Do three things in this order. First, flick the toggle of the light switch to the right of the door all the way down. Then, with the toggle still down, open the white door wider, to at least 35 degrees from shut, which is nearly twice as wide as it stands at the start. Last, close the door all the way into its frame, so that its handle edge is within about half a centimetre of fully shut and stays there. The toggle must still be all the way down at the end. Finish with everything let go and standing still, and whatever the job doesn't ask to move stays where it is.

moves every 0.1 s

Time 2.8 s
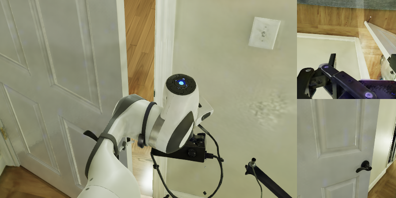C551 R522786434504599512402502519087e460718321

R505497507500500500460
R511494514500500500460
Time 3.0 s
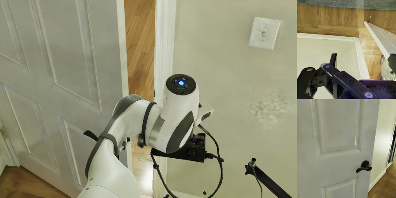C551 R522786434504599512402502519080e460718322

R524486531500500500460
R537478547500500500460
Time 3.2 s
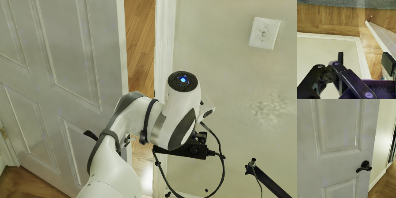C551 R525785437505599512402503520061e461717325

R548472563505497500460
R555469574509494501460
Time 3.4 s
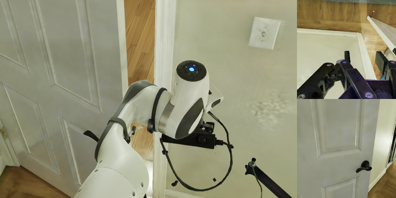C551 R531781444505599515402502519042e464715332

R558468579517491500460
R560467579523490499462
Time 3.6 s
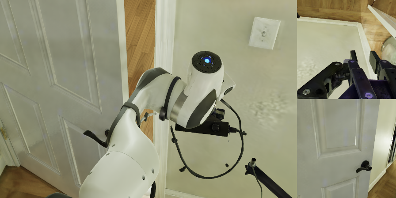C551 R539777455504597524401501516023e468714340

R557467575528491498472
R555467571531492497481
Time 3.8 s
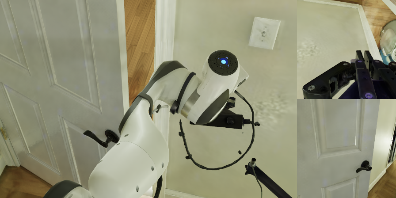C551 R548772466504592539401499512004e471714345

R550468566533494496491
R548469562534496495500
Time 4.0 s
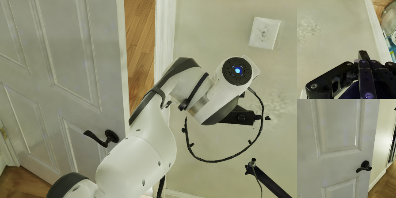C551 R555768475504584555400499510000e473714349

R545470559534499494500
R544471557534501493500
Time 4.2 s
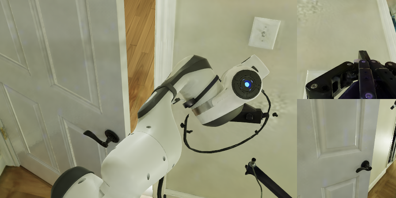C551 R561764483506572569400499510000e475714353

R544472556534503493500
R545472555534505493500
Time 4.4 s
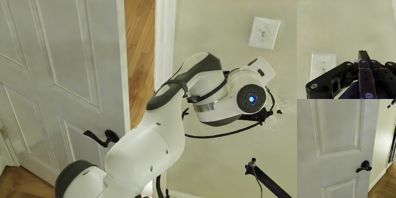C551 R567760491508558581401498511000e476715358

R548472556533507493500
R550471558532508492500
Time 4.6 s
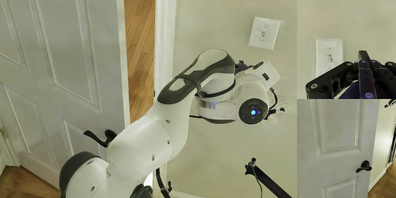C551 R573757498512542590401497514000e478716364

R549471556528509492500
R548473554524508493500
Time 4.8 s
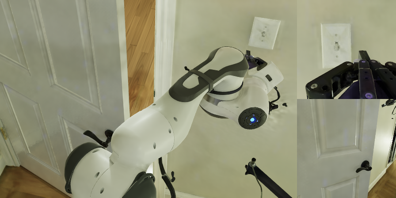C551 R578753505517528595402497518000e479718372

R540478544517507494500
R533481535512504494500
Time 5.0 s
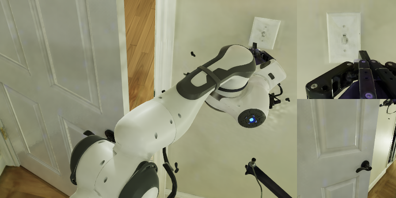C551 R584751510521520596402497522000e481721379

R522485523507502495500
R515487514504501496500
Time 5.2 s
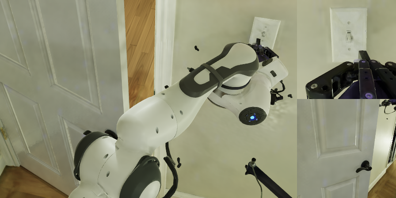C551 R586751514523517596403498523000e482723382

R510489508503500497500
R507490505503500497500
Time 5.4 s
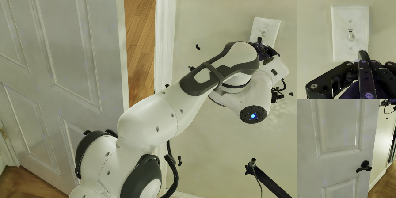C551 R587750514523516596403498524000e482723383

R506491503502500498500
R505493503502499498500
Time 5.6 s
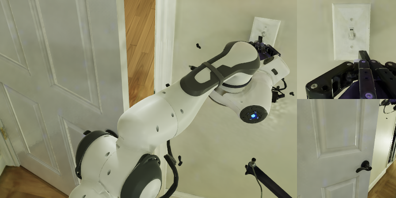C551 R587749514523516596403499524000e482724383

R504494503
R503497502
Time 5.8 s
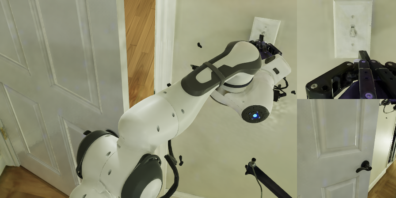C551 R588748515523515596403499523000e483724384

R501499502
hold
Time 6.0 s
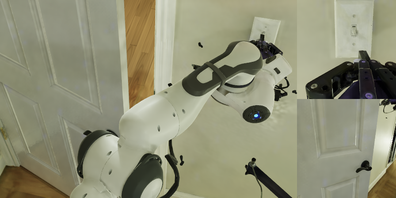C551 R589748515523514596403500523000e483724384

hold
hold
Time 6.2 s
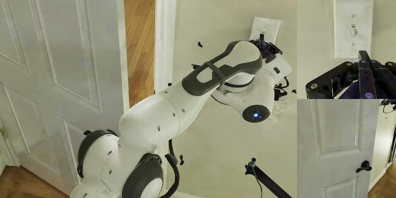C551 R588748515522514596403500523000e483724384

hold
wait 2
R507503510
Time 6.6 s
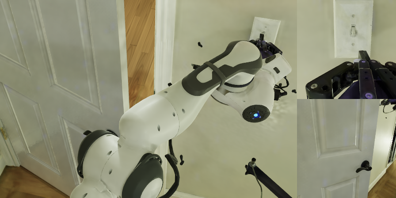C551 R588748515522514596403500523000e483724385

R514505522
R515506527
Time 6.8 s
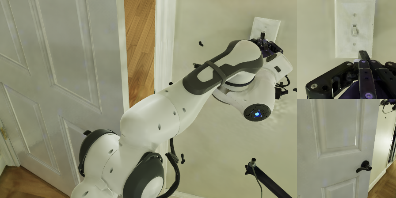C551 R590748517522514597403501522000e484726386

R514507530
R511506528
